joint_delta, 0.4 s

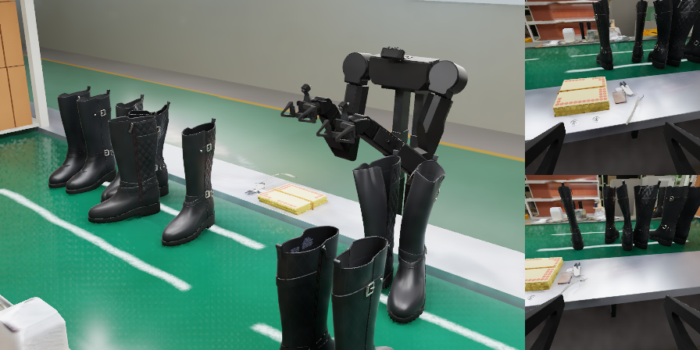R joints -8 3 -1 -130 5 -8 57, 539 -247 189, 98 -17 -14, -17 -98 -1, 100. L joints 17 10 -36 107 -15 20 -49, 588 -37 157, 97 -20 -15, -21 -98 -3, 99. Torso joints 119. Base. Camera 2343 1136 769, -72 -61 -34, -65 76 0

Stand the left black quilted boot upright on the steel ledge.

R500500500500500500498499 L500500500500500500504499 T494
